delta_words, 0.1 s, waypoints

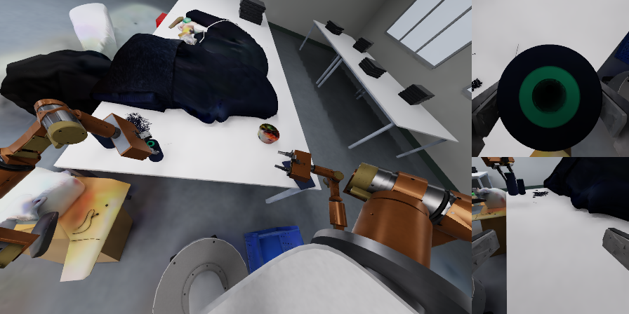R 381 526 330, -89 29 34, 36 0 93, 84. L -220 545 315, 38 87 30, 64 -1 -77, 57. Base. Head -29 64. Camera 703, 23 84 49, 96 -27 0

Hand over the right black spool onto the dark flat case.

R left 112 up 2 away 4 ccw 10 open 1 L right 70 up 69 away 16 tipright 1 close 11 B500500501 E502499
